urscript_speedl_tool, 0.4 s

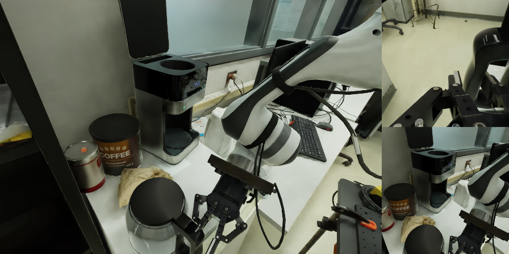R 56 429 187, -51 42 -75, -82 0 57, 31. Camera 523, 4 55 83, 100 -8 0

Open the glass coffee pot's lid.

speedl(in_tool([0.014, 0.010, -0.122, -0.13, -0.02, 0.04]), a=5)
rq_move(127)
